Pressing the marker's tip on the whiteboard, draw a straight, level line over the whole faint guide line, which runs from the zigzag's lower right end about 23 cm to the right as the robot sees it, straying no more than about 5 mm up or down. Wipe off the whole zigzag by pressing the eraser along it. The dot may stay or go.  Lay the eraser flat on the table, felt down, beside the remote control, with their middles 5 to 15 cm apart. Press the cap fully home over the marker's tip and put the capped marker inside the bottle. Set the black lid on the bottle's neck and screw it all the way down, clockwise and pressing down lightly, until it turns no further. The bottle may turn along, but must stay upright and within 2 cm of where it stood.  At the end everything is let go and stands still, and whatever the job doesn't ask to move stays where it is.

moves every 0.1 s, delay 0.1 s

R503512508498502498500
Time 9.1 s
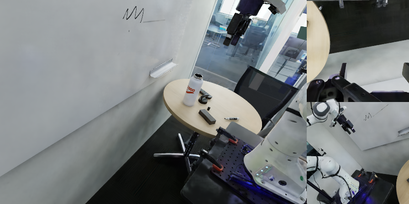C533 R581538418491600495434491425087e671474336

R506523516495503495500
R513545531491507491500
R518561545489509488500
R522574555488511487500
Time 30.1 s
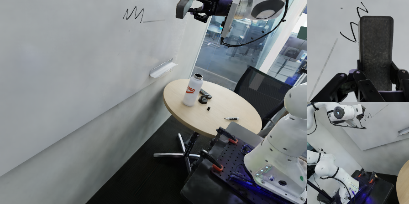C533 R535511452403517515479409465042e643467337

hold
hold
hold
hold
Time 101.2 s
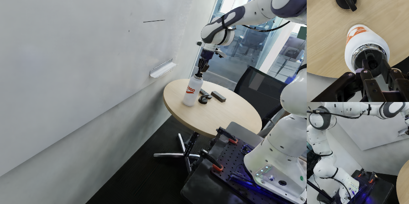C533 R601612517499600497505497400029e627491416

R503500499
R503500497
R502498496
R501498496
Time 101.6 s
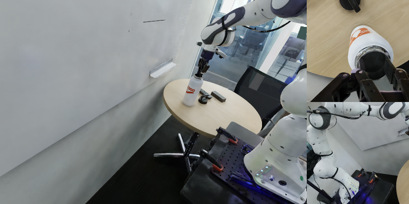C533 R602613518499600500505500400036e627490416

R501498497
R501498499
hold
hold
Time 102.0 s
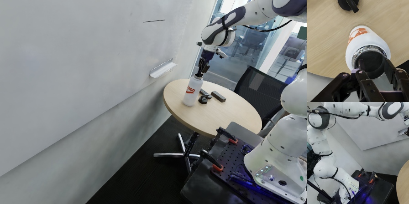C533 R602612517500600500505500400036e627489415

hold
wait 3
R499490501
R499478501
R503480502499497501500
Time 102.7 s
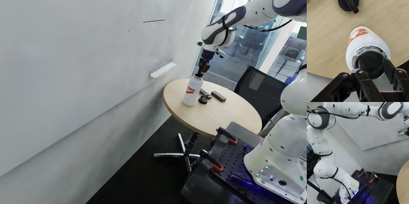C533 R602611517500600501505501400036e627489414

R507486501497495501500
R522508504495489501511
R537528509493483501511
R549549517494481501530
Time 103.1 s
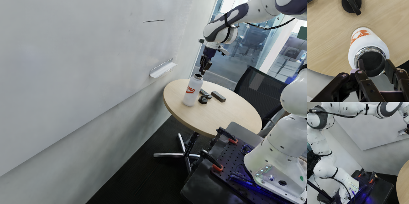C533 R605608518500600501509501400043e628488414

R555565524495480502521
R551576530497480502538
R544582534500481503528
R532576533502483502520
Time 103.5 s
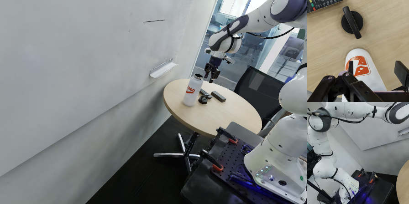C533 R623624520501600497526497403071e633496421

R524568531502485502511
R514552527502488502500
R509538524502490502500
R503522519502493502500
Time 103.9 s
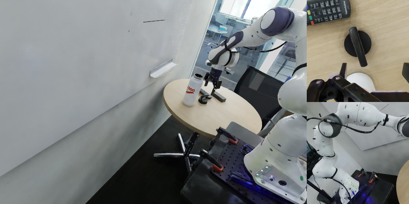C533 R632643525502600498537498407086e637509429

R499512515501495502500
R497506512501496503500
R497504510501497503500
R497505508500497503500
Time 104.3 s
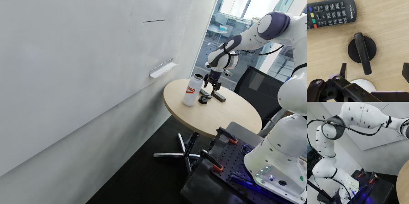C533 R633646528502600500540499408086e637512431

R498506507500497503500
R498506506500498502500
R499505504
R499503502
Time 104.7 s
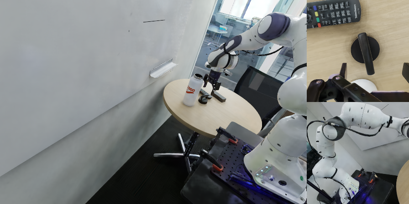C533 R633647529500600500542500409086e638514432

R498501501
hold
R499498498
R500498498
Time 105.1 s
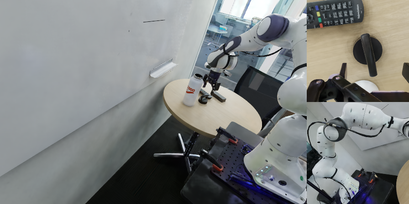C533 R632648530500600501542501409086e639515432

R500498497
R500498497
R500498497
R500499497
R500498497
R500498498
R500498498
R500498499
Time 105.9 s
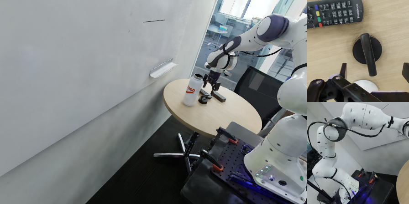C533 R632648530500600500542500409086e639516433

R500498499
R500510500
R500523500
R500537501
R500550503
R500554507
R500554511
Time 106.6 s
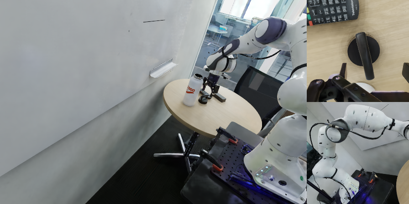C533 R632654527500600497542497409086e638519434

R501547513504500500500
R501539514504500500500
R501527514504500499500
R502517514504500499500
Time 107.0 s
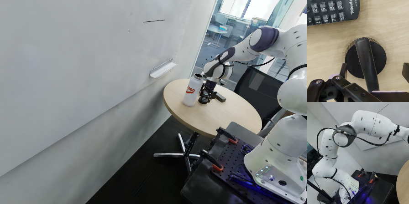C533 R632667527499600496542497409086e638527436

R502510513504500499500
R502508512504500499500
R502508510504500499500
R502509508504500499500
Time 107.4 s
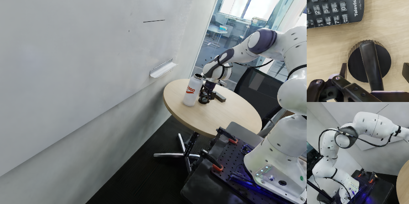C533 R632667528499600497542497409086e638530437

R502509507503500499500
R501507505
R501504503
R500501502
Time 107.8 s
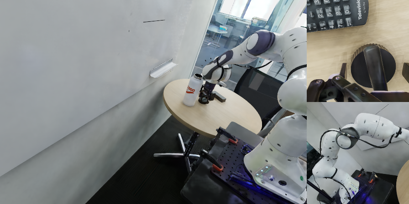C533 R632669530500600499542499409086e638531437

hold
R500498500
R501498499
R501498499
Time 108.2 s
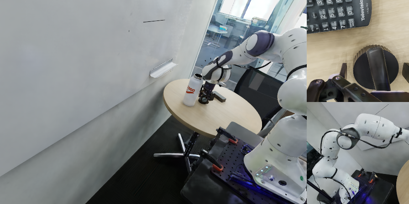C533 R632670531500600500542500409086e638532437

R501499498
R500499498
R500499498
R500499498
R500499498
R500499498500500500460
R500499498500500500460
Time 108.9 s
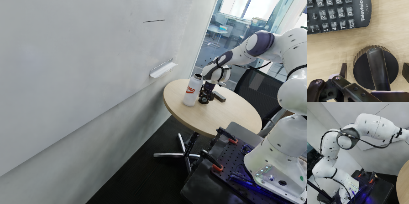C533 R632670531500600500542500409085e638532437

R500499498500500501460
R500499498500500501460
R500499498499500501460
R500499498500500501460
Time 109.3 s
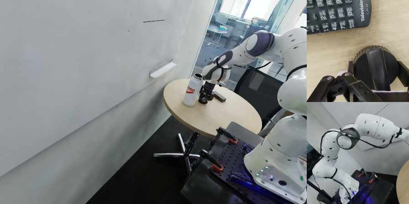C533 R632670531500600500542500409068e638532437

R500499498500500501460
R500499498
R500499498
R499499498
R499499499
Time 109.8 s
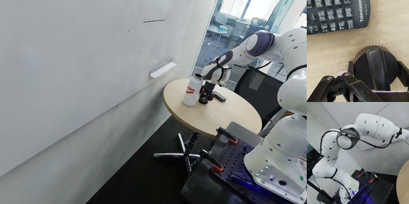C533 R633670530500600500542500409068e638532437

R498486500
R498474500500499500490
R497450497499491501490
R497430493498484501490
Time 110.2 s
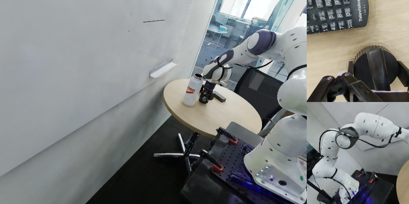C533 R632667531500600501542501409068e639529437

R496412484497476501490
R497402476496472501490
R494399467496468500490
R492400462497466500490
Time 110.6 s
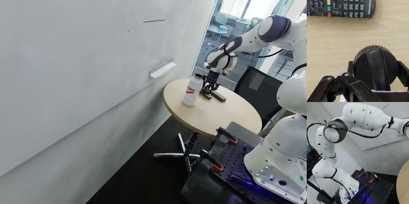C533 R630644530498600501560502420068e641513431

R484407457498464499490
R477414455498463498490
R473430457499466497490
R471444460499468497490
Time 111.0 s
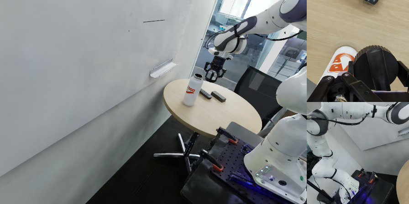C533 R623614520498600501586502448068e641492418

R477461468499475498490
R484473475499480498490
R494485486499488498490
R501492493498493499490
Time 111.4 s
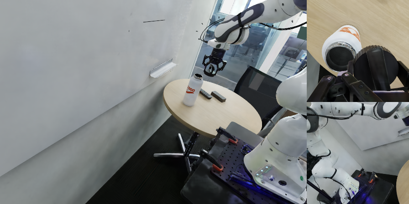C533 R615605513499600501594502466068e640484410

R504496499498496499490
R505497502498497499490
R504496503
R503496503
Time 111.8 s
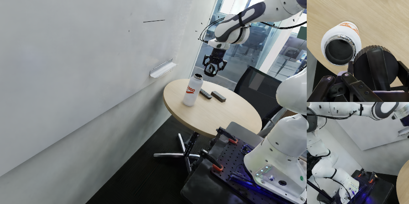C533 R615604511499600501595501470068e639482408

R502496504
R502496505
R501497505
R500499504
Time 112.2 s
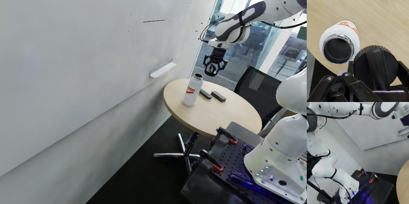C533 R616603511500600499596500471068e639482408

R500501503
R499503502
R499503501
R499503501
R499503501
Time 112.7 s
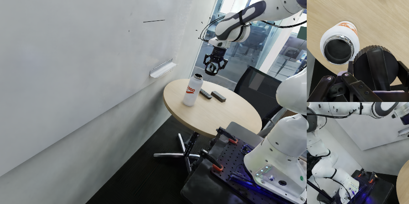C533 R616603511500600499596500471068e639482408

R499502502
R499501502
hold
hold
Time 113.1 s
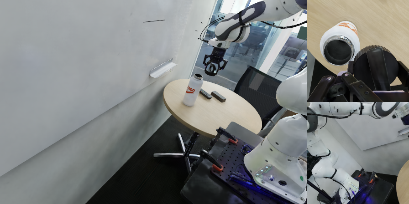C533 R616603512500600499596500471068e639483409

hold
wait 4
R490503504
R479505509
R468508514
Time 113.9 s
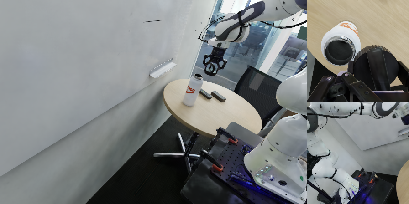C533 R615603512500600499596500472068e639483409

R461511517
R465515516
R471517514
R484517510500503500490
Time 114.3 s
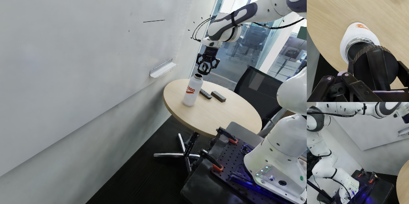C533 R603606516500600500597500474068e636487414

R493516507500503500490
R499514505500503500490
R501513504500503500490
R499513504501503500490
